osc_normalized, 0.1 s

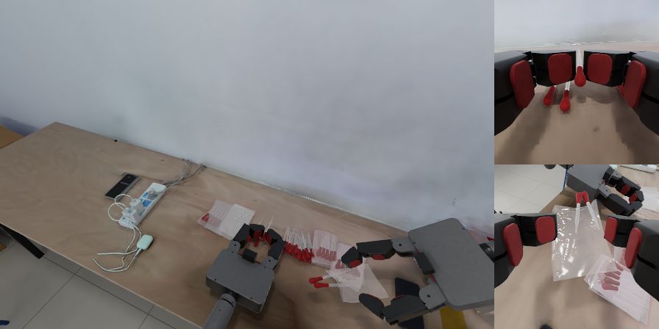R 392 -283 150, -1 83 -56, 100 3 2, 52. L 639 -65 48, 89 -40 -22, -43 -90 -10, 1. Base. Camera 133 0 804, 75 0 -66, 0 -100 -1

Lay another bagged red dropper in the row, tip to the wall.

[0.000, 0.000, 0.000, 0.000, 0.000, 0.000, 0.22, 0.001, -0.005, -0.030, 0.000, 0.000, 0.000, 1.00, 0.000, 0.000, 0.000]
